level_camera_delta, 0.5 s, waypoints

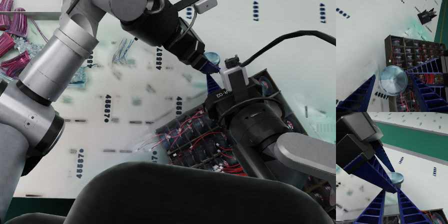R 102 728 234, -36 50 79, 91 0 42, 25. L 91 730 267, 69 71 -13, 36 -50 -79, 72. Camera 895, 0 98 20, 100 0 0

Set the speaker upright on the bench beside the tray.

R500500500500500500475 L500500500499500500441
